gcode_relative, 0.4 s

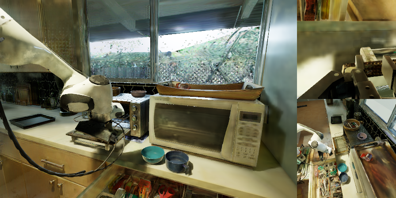R 511 -82 104, 32 32 -89, -26 93 24, 28. Camera 37 -594 433, 86 48 -18, 49 -87 0

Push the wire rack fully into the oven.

G91 G1 X5.7 Y42.0 Z18.4 A2.0 B1.2 C0.5 S28.0
